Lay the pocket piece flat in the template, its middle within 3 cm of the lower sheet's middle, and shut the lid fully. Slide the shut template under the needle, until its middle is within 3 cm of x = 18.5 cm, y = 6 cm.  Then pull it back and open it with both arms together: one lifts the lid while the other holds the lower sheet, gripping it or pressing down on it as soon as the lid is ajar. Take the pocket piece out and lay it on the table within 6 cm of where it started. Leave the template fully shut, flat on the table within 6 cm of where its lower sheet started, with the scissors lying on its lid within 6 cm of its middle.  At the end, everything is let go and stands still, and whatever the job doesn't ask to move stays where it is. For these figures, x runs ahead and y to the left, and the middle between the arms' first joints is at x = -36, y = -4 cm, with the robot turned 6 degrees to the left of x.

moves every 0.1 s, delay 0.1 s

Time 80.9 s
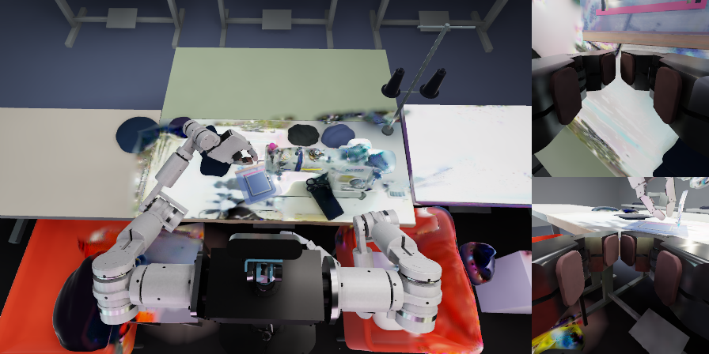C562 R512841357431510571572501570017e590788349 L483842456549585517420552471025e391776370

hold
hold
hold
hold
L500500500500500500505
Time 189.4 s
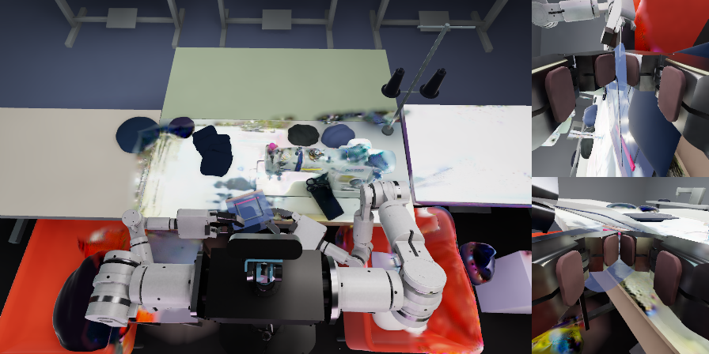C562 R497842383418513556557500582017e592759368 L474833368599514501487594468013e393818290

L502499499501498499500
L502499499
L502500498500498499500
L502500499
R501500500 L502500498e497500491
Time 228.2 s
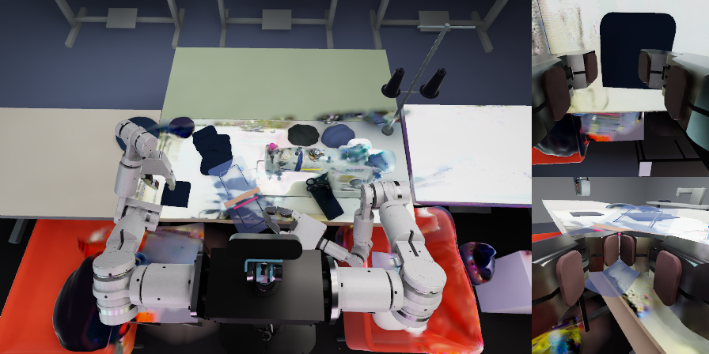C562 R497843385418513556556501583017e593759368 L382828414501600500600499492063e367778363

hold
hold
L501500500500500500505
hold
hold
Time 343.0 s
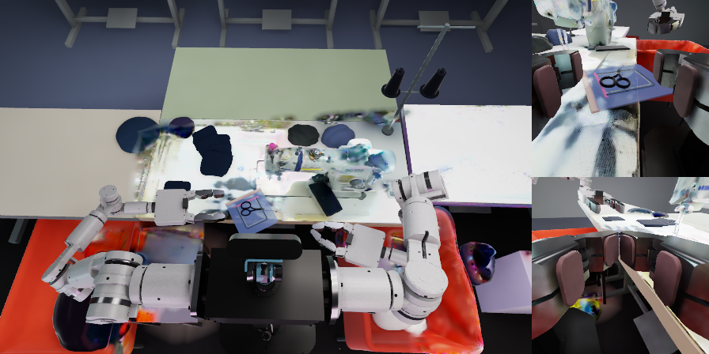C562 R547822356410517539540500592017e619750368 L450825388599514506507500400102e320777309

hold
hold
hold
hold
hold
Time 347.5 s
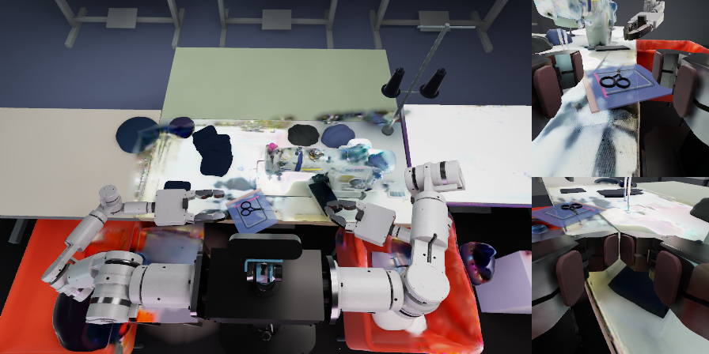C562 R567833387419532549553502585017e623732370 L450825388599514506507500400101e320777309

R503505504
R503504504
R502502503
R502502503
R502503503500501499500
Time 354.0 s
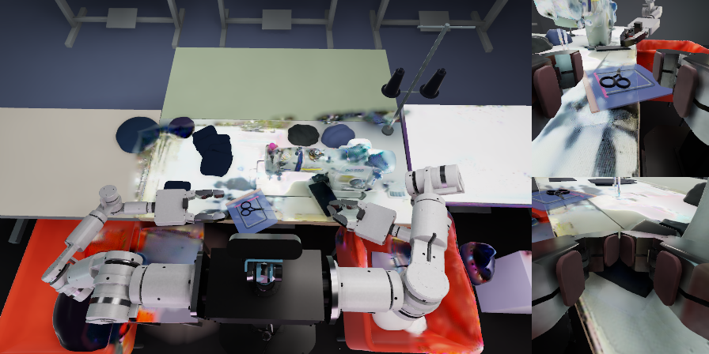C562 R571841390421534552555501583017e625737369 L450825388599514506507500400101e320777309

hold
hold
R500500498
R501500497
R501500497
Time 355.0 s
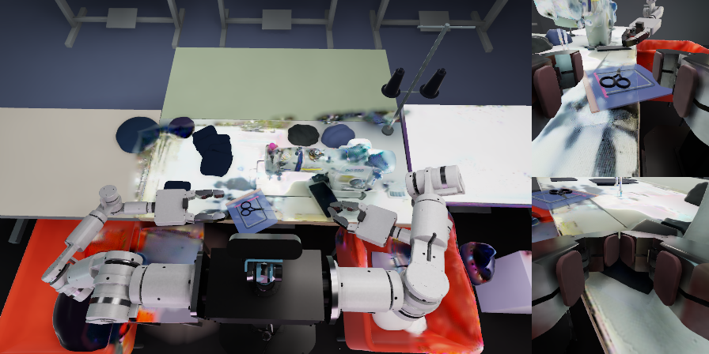C562 R572841388421534552555501583017e626738369 L450825388599514506507500400101e320777309

hold
hold
hold
hold
hold
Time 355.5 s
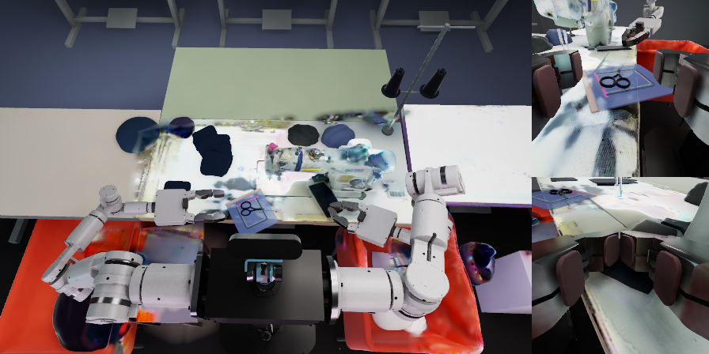C562 R572841388421534552555501583017e626738369 L450825388599514506507500400102e320777309

hold
hold
hold
hold
hold
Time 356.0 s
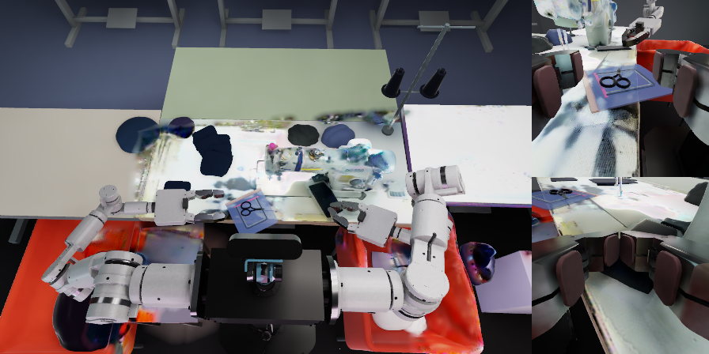C562 R572841388421534552555501583017e626738369 L450825388599514506507500400101e320777309

hold
hold
hold
hold
hold
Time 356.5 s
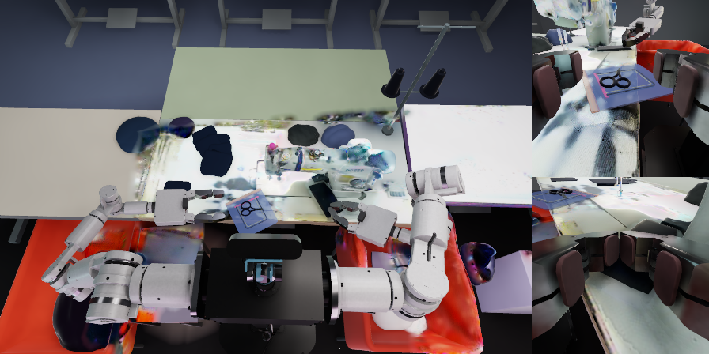C562 R572841388421534552555501583017e626738369 L450825388599514506507500400102e320777309

hold
hold
hold
hold
hold
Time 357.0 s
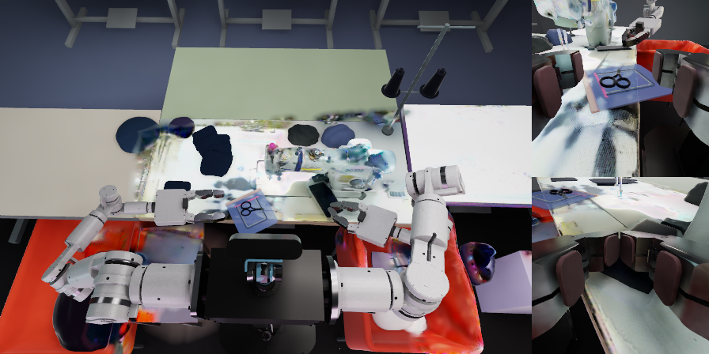C562 R572841388421534552555501583017e626738369 L450825388599514506507500400102e320777309

hold
hold
hold
hold
hold
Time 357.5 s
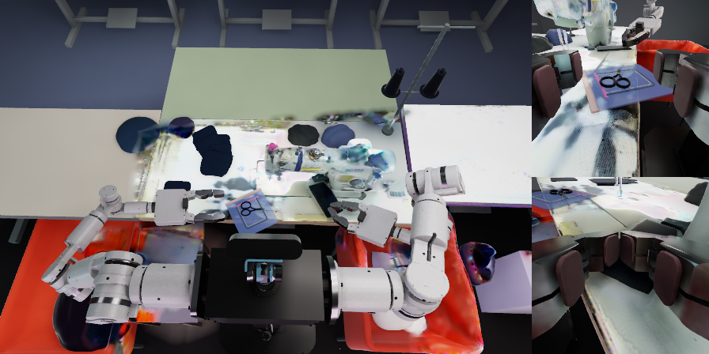C562 R572841388421534552555501583017e626738369 L450825388599514506507500400101e320777309

hold
hold
hold
hold
hold
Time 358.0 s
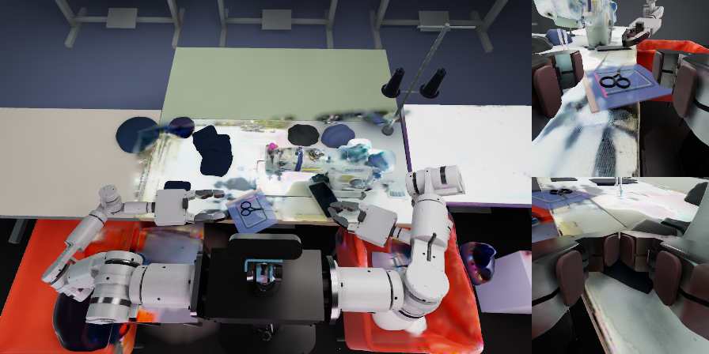C562 R572841388421534552555501583017e626738369 L450825388599514506507500400102e320777309

hold
hold
hold
hold
hold
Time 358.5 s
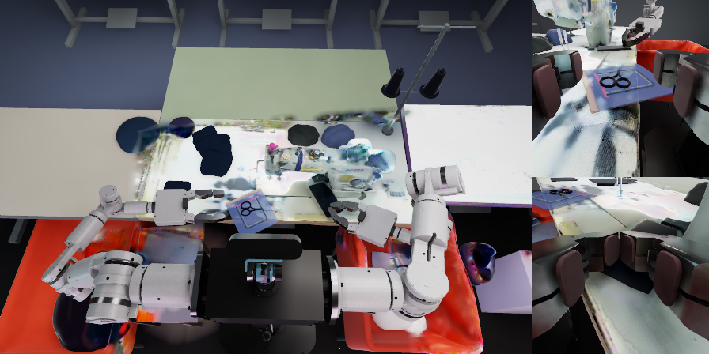C562 R572841388421534552555501583017e626738369 L450825388599514506507500400101e320777309

hold
hold
hold
hold
hold
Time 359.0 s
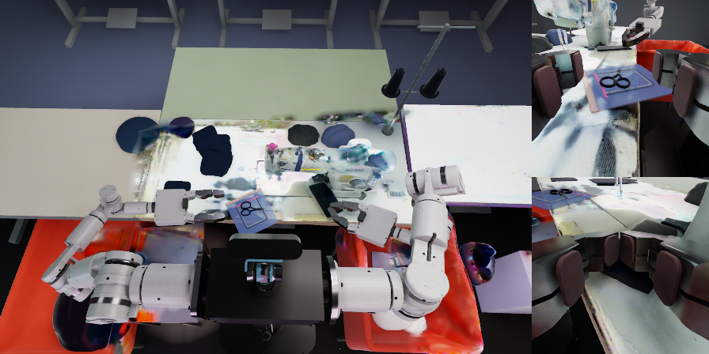C562 R572841388421534552555501583017e626738369 L450825388599514506507500400102e320777309

hold
hold
hold
hold
hold
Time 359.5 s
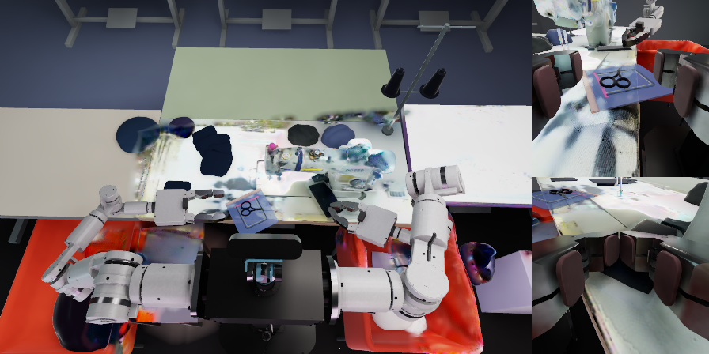C562 R572841388421534552555501583017e626738369 L450825388599514506507500400100e320777309

hold
hold
hold
hold
R499501500
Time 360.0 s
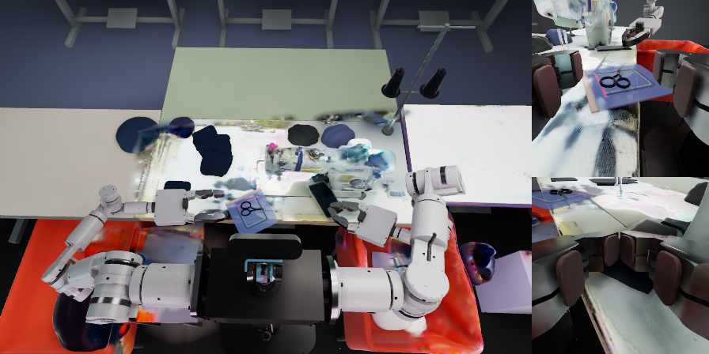C562 R572841388421534552555501583017e626738369 L450825388599514506507500400102e320777309

hold
hold
R500501500
R500501499
R501501497
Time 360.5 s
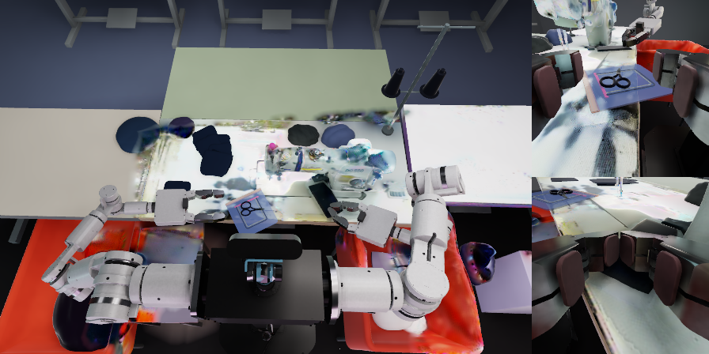C562 R572841388421534552555501584017e626739368 L450825388599514506507500400101e320777309

R501501497
R501501498
R501500498
R500500498
R500500497
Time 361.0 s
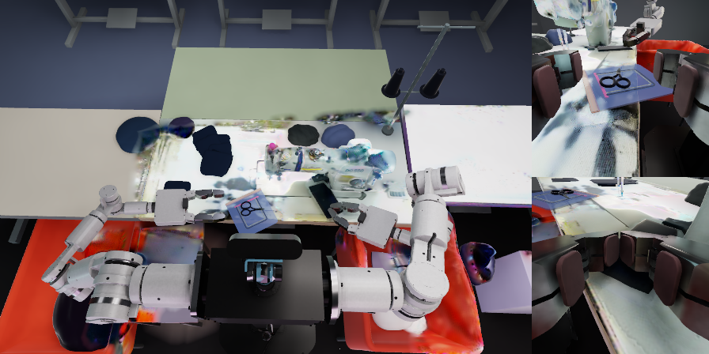C562 R572841387421534552555501584017e626739368 L450825388599514506507500400102e320777309

R501500497
hold
R500501498
R500501498
R501500498
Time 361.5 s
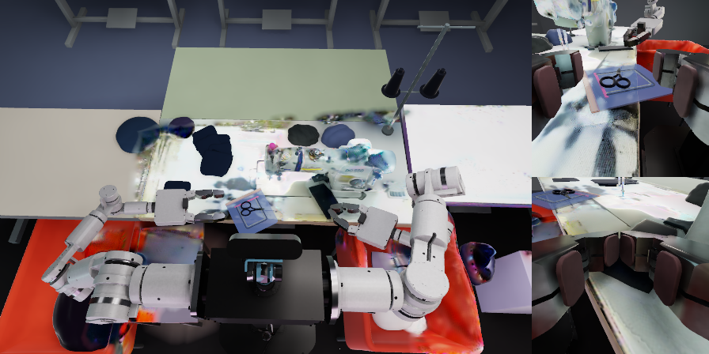C562 R572841386421534552555501583017e627740368 L450825388599514506507500400101e320777309

R501500498
R501501497
R500501498
hold
hold
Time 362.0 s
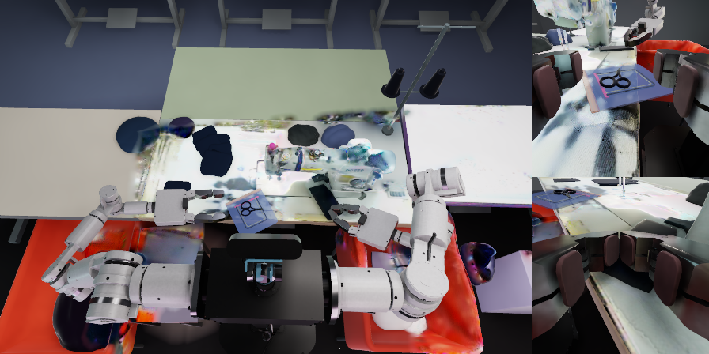C562 R572841385421534552555501583017e627740368 L450825388599514506507500400102e320777309

hold
hold
hold
R501491499
R501482499
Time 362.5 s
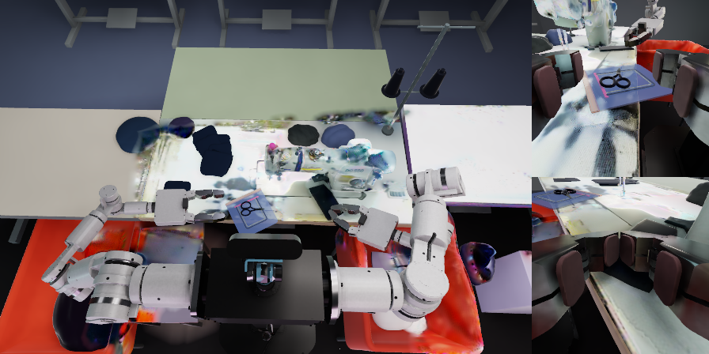C562 R573841384421534551555501584017e627739368 L450825388599514506507500400101e320777309

R505481496500500500518
R509483492500500500518
R512485490500500500527
R513486489500500500527
R513486488500500500528
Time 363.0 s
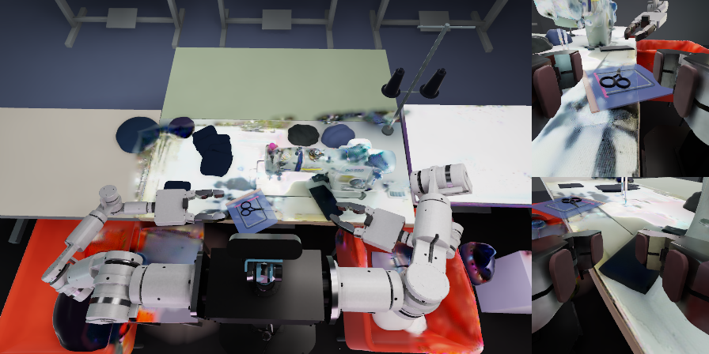C562 R577832379421534551555501584059e630734368 L450825388599514506507500400102e320777309

R514485488500500500522
R514485488500501500530
R513486488500501499522
R508492493500500500507
R503498499
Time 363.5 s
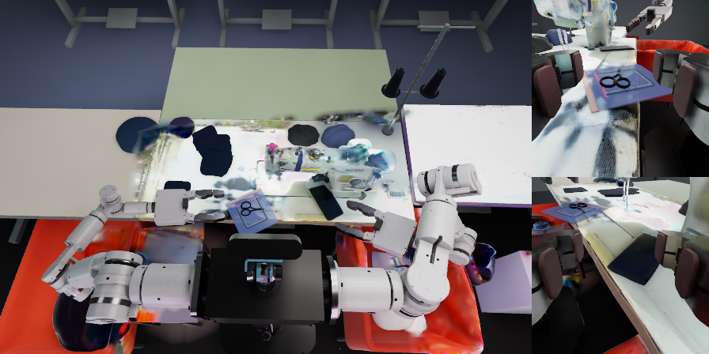C562 R583825373422535552555501583101e634732366 L450825388599514506507500400101e320777309

hold
hold
hold
hold
hold
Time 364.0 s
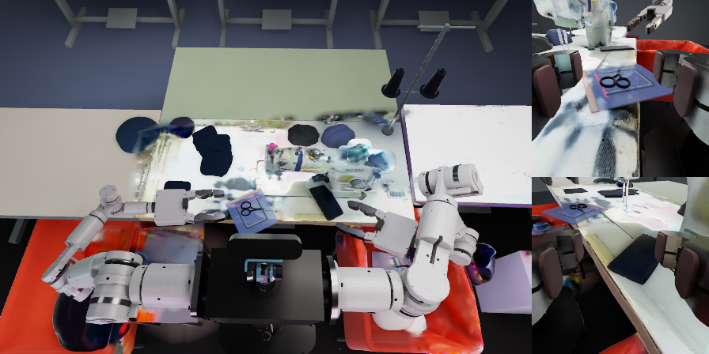C562 R583824373421534552555501583101e635732366 L450825388599514506507500400102e320777309

hold
hold
hold
hold
hold
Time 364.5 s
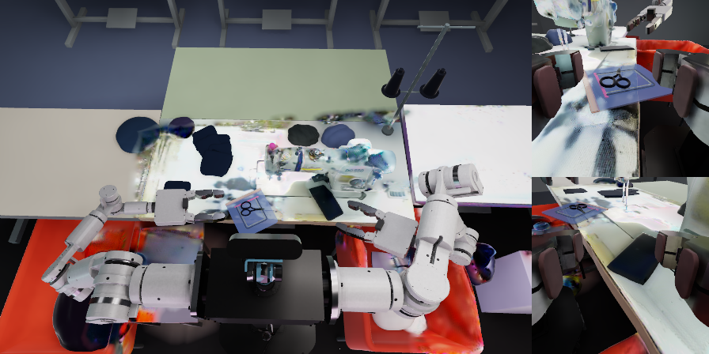C562 R583824373421534552555501583101e635732366 L450825388599514506507500400101e320777309

hold
hold
hold
hold
hold
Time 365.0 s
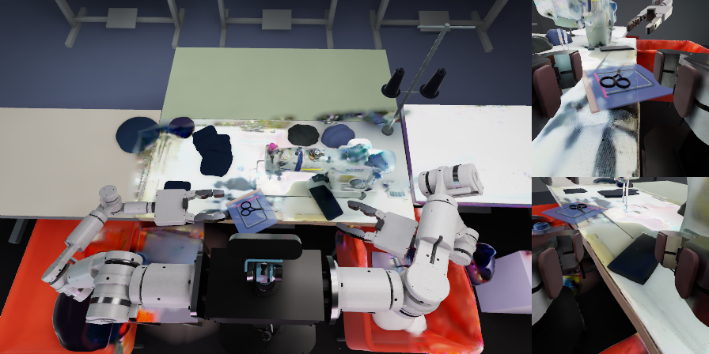C562 R583824373421534552555501583101e635732366 L450825388599514506507500400101e320777309

hold
hold
hold
hold
hold
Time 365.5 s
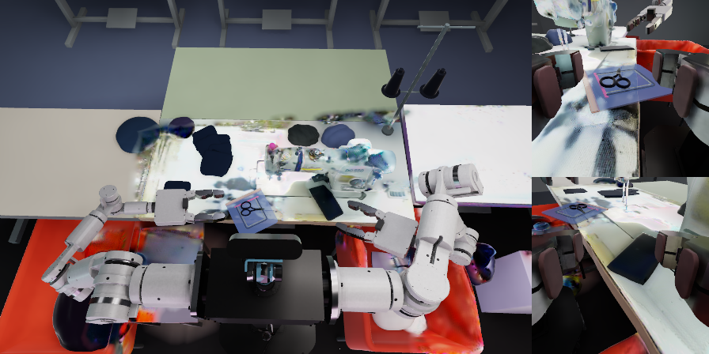C562 R583824373421534552555501583101e635732366 L450825388599514506507500400102e320777309

hold
hold
hold
hold
hold
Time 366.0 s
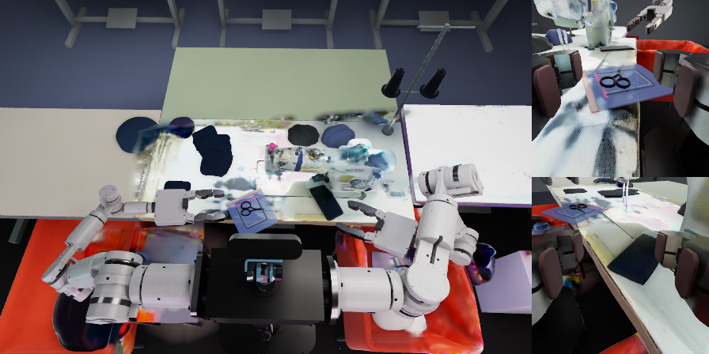C562 R583824373421534552555501583101e635732366 L450825388599514506507500400101e320777309

hold
hold
hold
hold
hold
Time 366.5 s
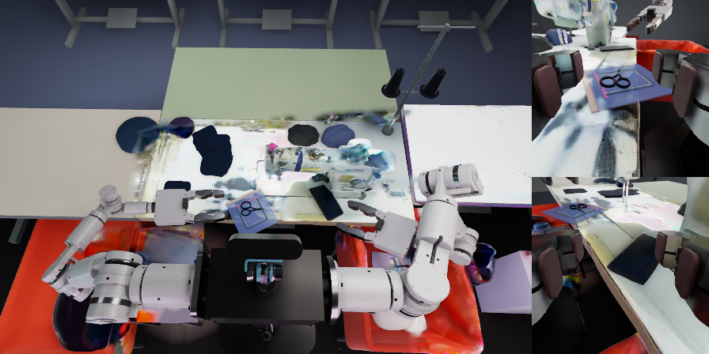C562 R583824373421534552555501583101e635732366 L450825388599514506507500400102e320777309

hold
hold
hold
hold
hold
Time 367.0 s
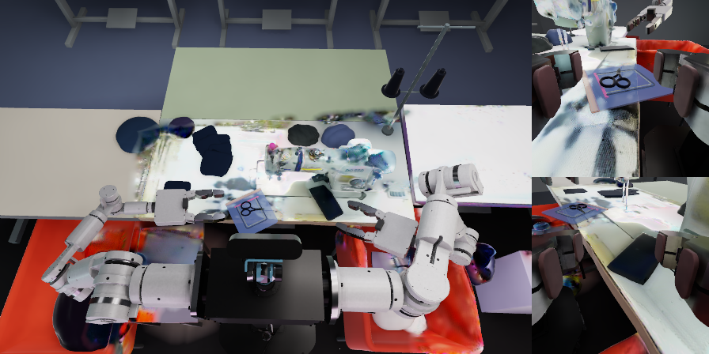C562 R583824373421534552555501583101e635732366 L450825388599514506507500400100e320777309

hold
hold
hold
hold
hold
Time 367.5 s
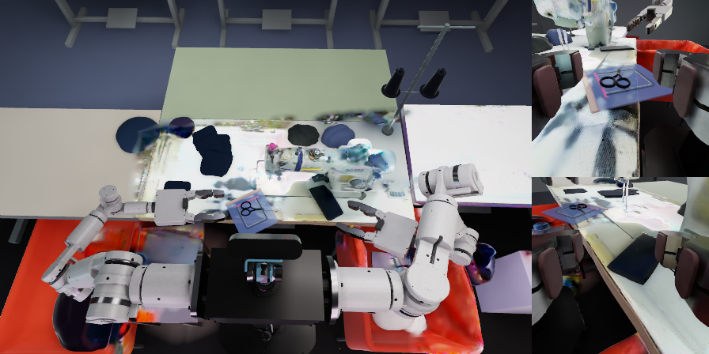C562 R583824373421534552555501583101e635732366 L450825388599514506507500400102e320777309

hold
hold
hold
hold
hold
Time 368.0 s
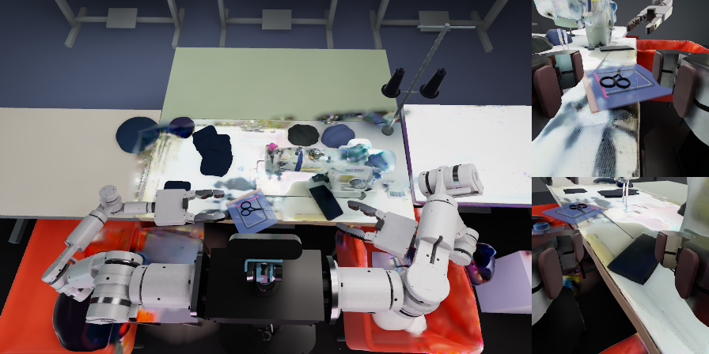C562 R583824373421534552555501583101e635732366 L450825388599514506507500400101e320777309

hold
hold
hold
hold
hold
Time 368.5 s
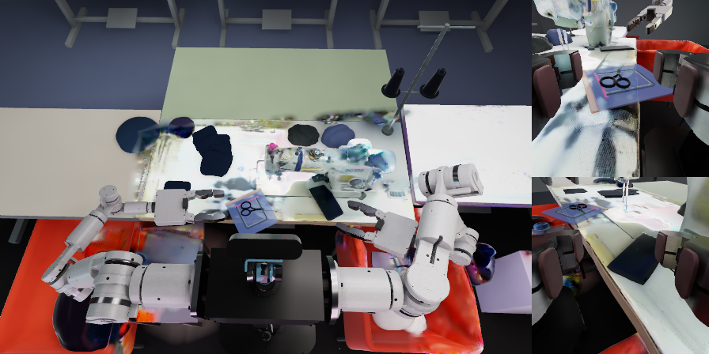C562 R583824373421534552555501583101e635732366 L450825388599514506507500400102e320777309

hold
hold
hold
hold
hold
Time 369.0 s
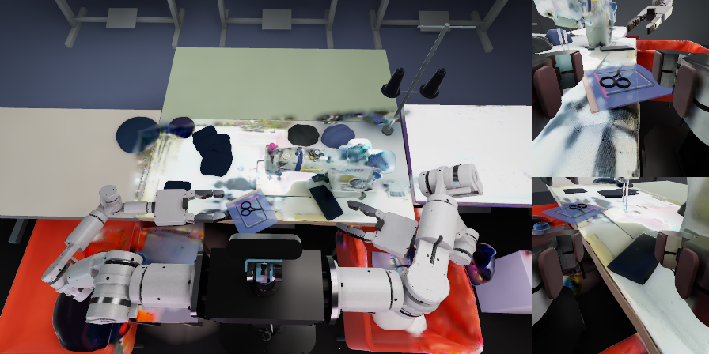C562 R583824373421534552555501583101e635732366 L450825388599514506507500400102e320777309

hold
hold
hold
hold
hold
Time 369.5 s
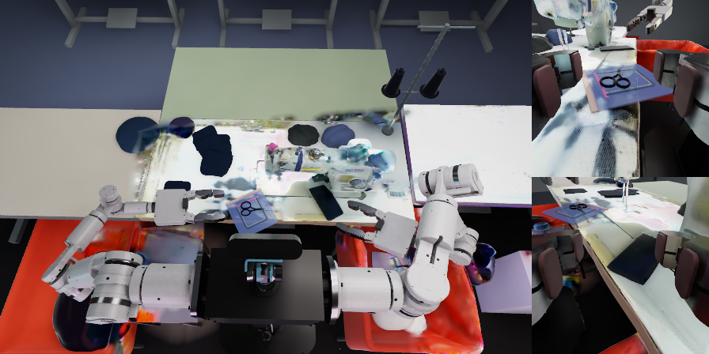C562 R583824373421534552555501583101e635732366 L450825388599514506507500400101e320777309

hold
hold
hold
hold
hold
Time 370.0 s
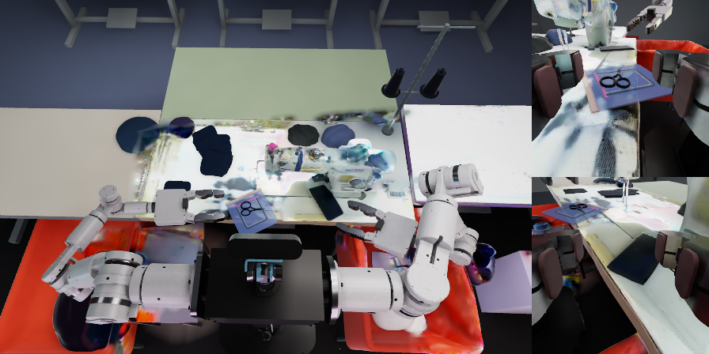C562 R583824373421534552555501583101e635732366 L450825388599514506507500400102e320777309

hold
hold
hold
hold
hold
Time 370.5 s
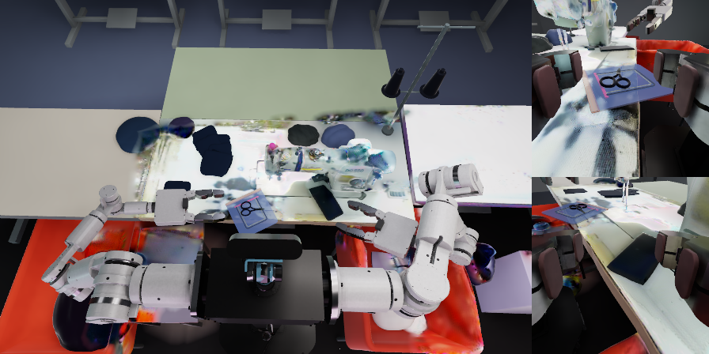C562 R583824373421534552555501583101e635732366 L450825388599514506507500400101e320777309

hold
hold
hold
hold
hold
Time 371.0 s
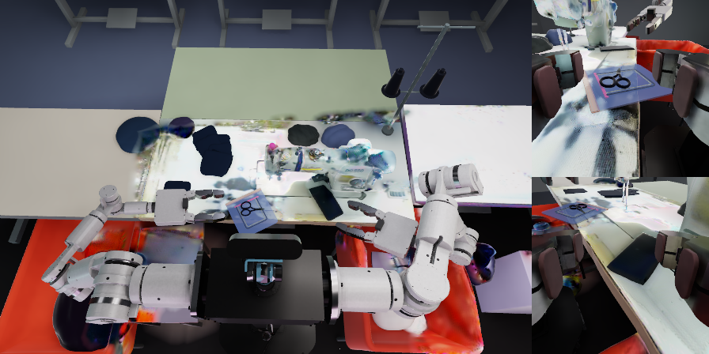C562 R583824373421534552555501583101e635732366 L450825388599514506507500400102e320777309

hold
hold
hold
hold
hold
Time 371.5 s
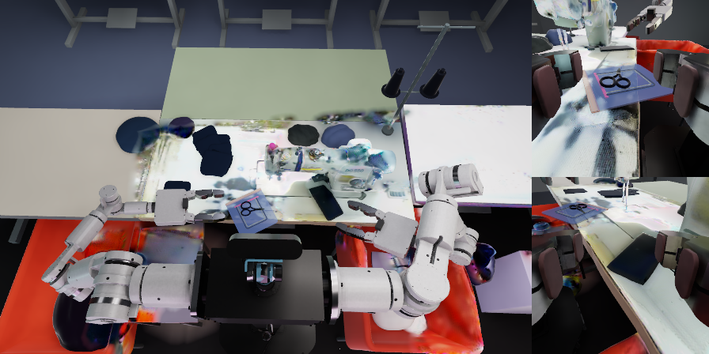C562 R583824373421534552555501583101e635732366 L450825388599514506507500400101e320777309

hold
hold
hold
hold
hold
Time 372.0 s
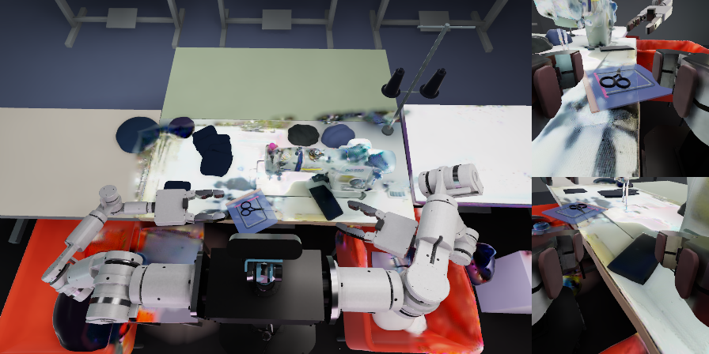C562 R583824373421534552555501583101e635732366 L450825388599514506507500400102e320777309

hold
hold
hold
hold
hold
